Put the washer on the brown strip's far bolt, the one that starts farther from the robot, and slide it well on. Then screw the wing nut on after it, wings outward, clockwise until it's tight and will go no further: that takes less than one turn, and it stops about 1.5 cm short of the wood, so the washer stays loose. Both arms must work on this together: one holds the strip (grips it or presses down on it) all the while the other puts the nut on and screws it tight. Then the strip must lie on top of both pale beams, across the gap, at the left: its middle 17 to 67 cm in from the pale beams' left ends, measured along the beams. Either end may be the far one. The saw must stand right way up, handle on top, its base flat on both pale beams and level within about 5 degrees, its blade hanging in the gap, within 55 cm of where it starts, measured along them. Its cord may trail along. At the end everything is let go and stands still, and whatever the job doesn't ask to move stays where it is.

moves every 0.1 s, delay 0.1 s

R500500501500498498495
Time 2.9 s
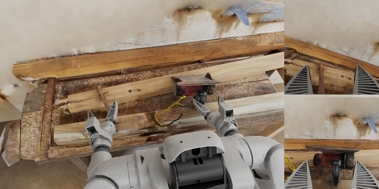C559 R583731382484541590598501517119e591683222 L459722367487535593592470525119e497685206

R500500503500496496495
R499499506501491490479
R499497509502486485482
R498496512502482481469
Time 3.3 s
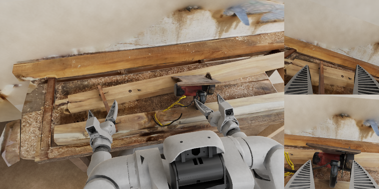C559 R584731384481542588596491525099e596686224 L459722367487535593592470525119e497685206

R497496514502480479478
R496496515503479477471
R497496515503478477483
R498498514503478476479
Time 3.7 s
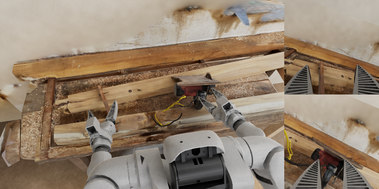C559 R583730389469548582576460552052e618693235 L459722367487535593592470525119e497685206

R499498515503478476489
R498497514502478476490
R497495515503477477500
R497496515503477477500
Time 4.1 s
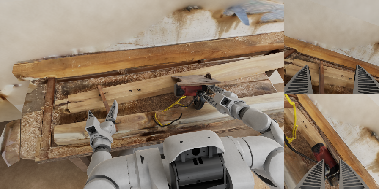C559 R584729394463556574545441567037e636693249 L459722367487535593592470525119e497685206

R497497515503478476500e543481549
R497496513503481480500
R497497510502484484500
R499499507501489489500
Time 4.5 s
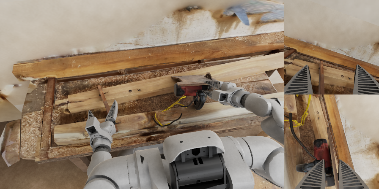C559 R584728399461566565504431572036e651687266 L459722367487535593592470525119e497685206

R499498505501493493500
R499498503501497496500
R500498502
R501499502
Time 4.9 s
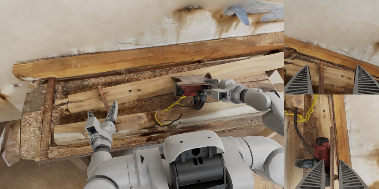C559 R583728400462567563495430572036e654685271 L459722367487535593592470525119e497685206

hold
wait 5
R498504504
R495508507
R492513514
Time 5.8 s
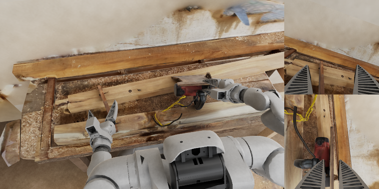C559 R583729401462568563495430572036e654685273 L459722367487535593592470525119e497685206

R490517519
R490518522
R490517522
R491513519
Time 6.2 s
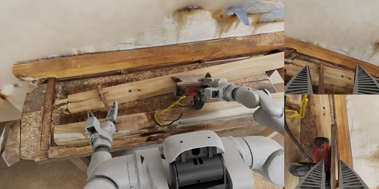C559 R578738408462568563495430572036e656684282 L459722367487535593592470525119e497685206

R492510516
R494506511
R496504507
R497502503500500501464
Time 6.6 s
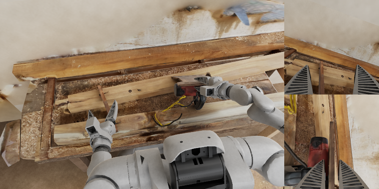C559 R576741412462568563494430571036e657684288 L459722367487535593592470525119e497685206

R499501501500500501464
R499499500500500501483
R499499500500500501484
R499499500500500501484
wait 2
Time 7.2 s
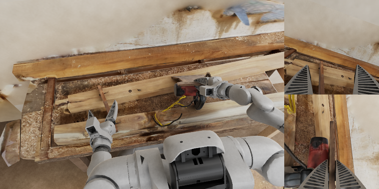C559 R576742413462568563495430571017e657684289 L459722367487535593592470525119e497685206

hold
hold
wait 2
R502493504498499502490
R506486509496498504490
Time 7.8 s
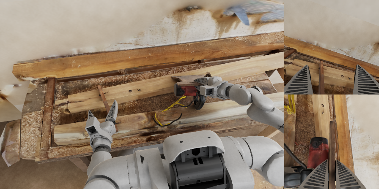C559 R576742413461568562495431572017e657684288 L459722367487535593592470525119e497685206

R515481508498496508490
R523478506501496512490
R521482504501500514490
R515486504500505514490
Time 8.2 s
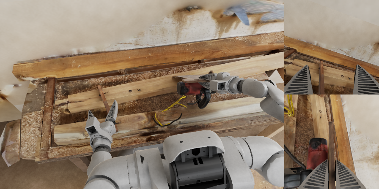C559 R584736414450564558503434575017e655688284 L459722367487535593592470525119e497685206

R508487507500510515490
R505487509501513515490
R505488508502513516490
R506489506502513516490
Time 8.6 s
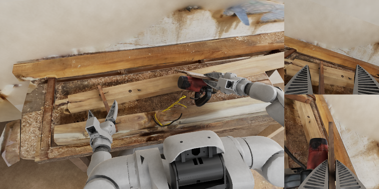C559 R587733416448555565524436573017e651693278 L459722367487535593592470525119e497685206

R508491502503513516490
R509493499504512517490
R511494497505511517490
R513495497505511518490
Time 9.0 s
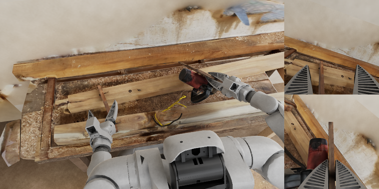C559 R591731417450541576549442564017e643699267 L459722367487535593592470525119e497685206

R513495497504511518490
R513496497503511518490
R513496498503511518490
R513497498502511518490
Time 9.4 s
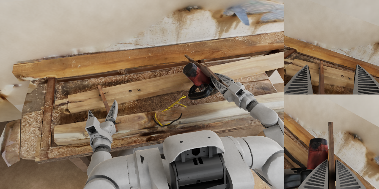C559 R598730416455526585571453552017e633704258 L459722367487535593592470525119e497685206

R513498498502511518490
R514498498503511518490
R515499497503511518490
R516500497503510518490
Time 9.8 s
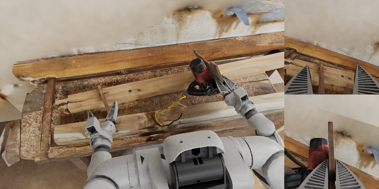C559 R604731415464515592587471539017e622708253 L459722367487535593592470525119e497685206

R518499499502509519490
R520498502500509519490
R520499502499508519490
R520500502500508519490
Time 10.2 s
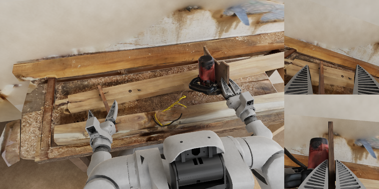C559 R613732414475506597597498525017e613710251 L459722367487535593592470525119e497685206

R521501501500507519490
R520502501500507519490
R520503502499506519490
R519503503498506519490
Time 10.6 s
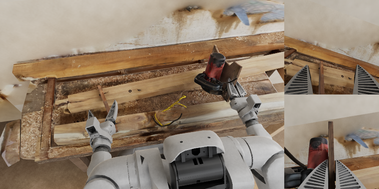C559 R623735414485503599596524514017e608712251 L459722367487535593592470525119e497685206

R518503503497506519490
R517504503497506519490
R516504503497506518490
R515504503498506518490
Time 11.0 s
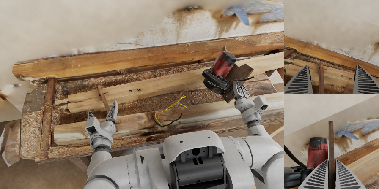C559 R632739414494506600588548502017e605714252 L459722367487535593592470525119e497685206

R514505503498506519490
R513506503498506519490
R511506503498505518490
R510507503498505518490
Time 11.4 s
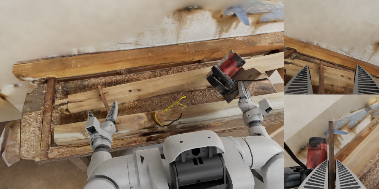C559 R639743414501511599574567492017e602715253 L459722367487535593592470525119e497685206

R508508505498505518490
R506508507498505518490
R503508508498505518490
R500509508498505519490
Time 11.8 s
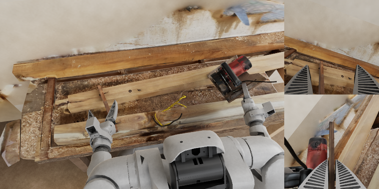C559 R645750414508518598554582481017e600717256 L459722367487535593592470525119e497685206

R498509508498505519490
R497507508499504517490
R494500508501501511490
R493498507501501509490
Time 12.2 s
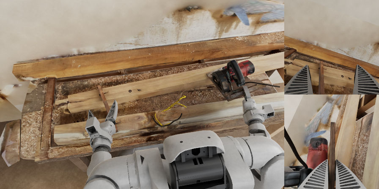C559 R648757414512527596529591471017e597719260 L459722367487535593592470525119e497685206

R493499507501501510490
R493498508501501509490
R492496508501501507490
R492494508502500505490
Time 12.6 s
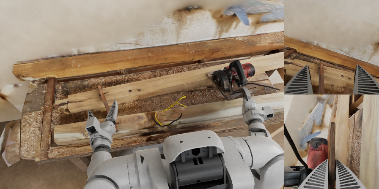C559 R649761414513530594518593468017e596720262 L459722367487535593592470525119e497685206

R492493508502500505490
R492494508502500506490
R492494508502500506490
R492493508502499505490
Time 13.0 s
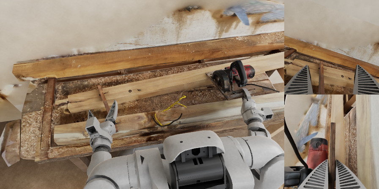C559 R649763414513533593510593465017e594720263 L459722367487535593592470525119e497685206

R492491507503499503490
R493490507503499501490
R494489507503499500490
R494489507503499500490
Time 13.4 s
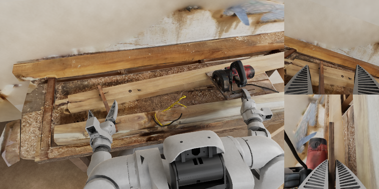C559 R649764414513534593507593465017e594721264 L459722367487535593592470525119e497685206

R494489507503499500490
R494490507503499500490
R494490507503499500490
R496491505
R497492504
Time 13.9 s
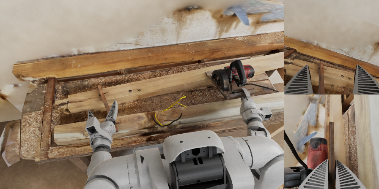C559 R648763415512533593507594466017e594721264 L459722367487535593592470525119e497685206

R497492504
R497494504
R497495503
R498496502
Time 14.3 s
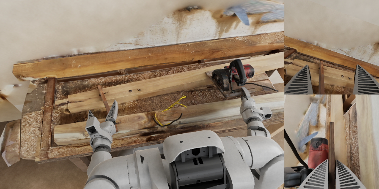C559 R648762415512532594507594467017e594721264 L459722367487535593592470525119e497685206

R499497502
R499498501
R499498501
hold
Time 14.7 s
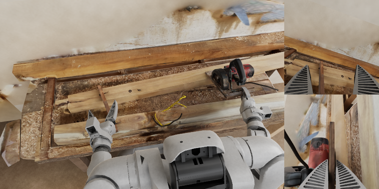C559 R647761415512532594507594467017e594721264 L459722367487535593592470525119e497685206

hold
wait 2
R500502500500499500524 L500504502499500501500
R500503500500499500524 L499509505498499501500
R500513496499500500521 L498521510495498503489e474521507
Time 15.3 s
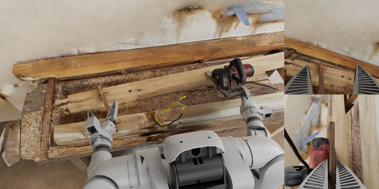C559 R647761416512531594508594468028e594721264 L459723367486535593592470525119e496687207

R501522492 L497530515493498504489e466529513
R502527490497500500500 L502532519493500504487
R503527489497500500500 L501531519493499504493
R503525487 L497532518493498505488
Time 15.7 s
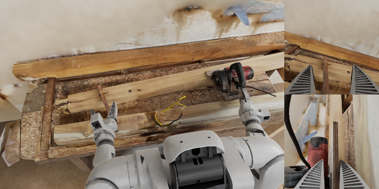C559 R647767414512531594508594468041e594721264 L458734373482543588593477530101e487697213

R504525485497500500500 L497532519493498505492e484531529
R506520477 L497532519493498505487e484529531
R508514471 L498531519493498505492
R510509466 L496531519492498505488
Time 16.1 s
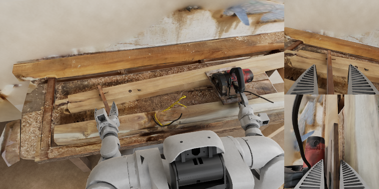C559 R648773408511533594508594466042e594720262 L457749380475551582593488536080e483709225

R511507464 L496531519492498505492
R500500500500500500500 L500500500500500500500
R500500500 L500500500500500500505
R499499503 L499504501
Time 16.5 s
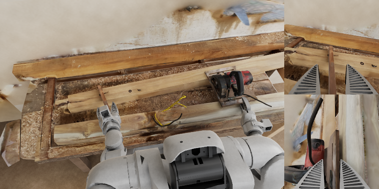C559 R649774404511533594509594466042e594718258 L456754383473554579592492537072e482715232

R502501497 L500506503
R503503496 L498501500
R503504496 L499502499
R503505496 L499502499
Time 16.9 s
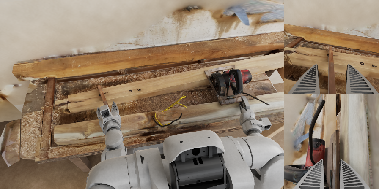C559 R649773405511532594509594467042e594719259 L456755384473555579592492537075e482715233

R503506496 L499502499
R503506496
R502506497
R502506498
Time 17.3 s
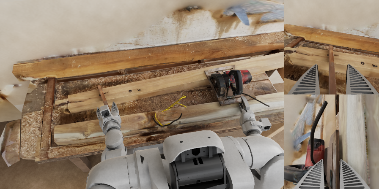C559 R649774404510532594508594467041e594719259 L456755384472555579592493537075e482715233

R503508496
R503511494
R503512494
R503512494
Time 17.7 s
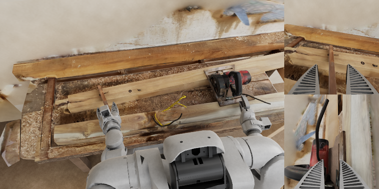C559 R649772405510530595509595469040e594719259 L456756384472555579592493538075e482715233

R506512485497501500512 L499504502499500501485
R508510478498500500512 L499508504498499501485
R509508474498500500507 L498517511496498503494
R507508474 L497524515495498504500
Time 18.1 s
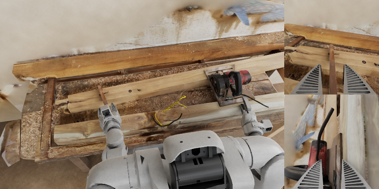C559 R651774400511531594509594468050e594718257 L455760385470557576592497539059e482717236

R504506482 L498515512497499502500
R501504481 L498508508498499501500
R498503477 L498507506
R499504480 L500505504499500501500e494503507
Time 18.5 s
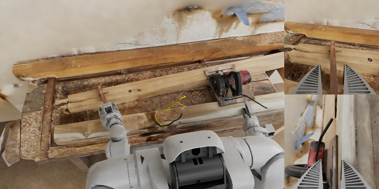C559 R651774394510531594509594468050e594716253 L455765389467559574592500540060e481720242

R497504484 L500501502e493502503
R495502485 L502499502
R494503485e500490485 L502500502
R494504487e502490485 L502499502
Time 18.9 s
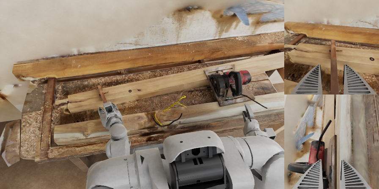C559 R650773390510531594509594468050e593714250 L454766389466559573591502541060e480720243

R498504488 L502499501
R499503489
R498503490
R499504490
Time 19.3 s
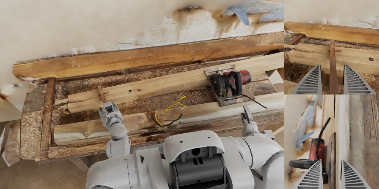C559 R648773388510531594509594468050e593711246 L455766389467559573592501540060e480720244

R498504490e503492490
R499504492e505493490
R503503493
R503504495 Le495500500
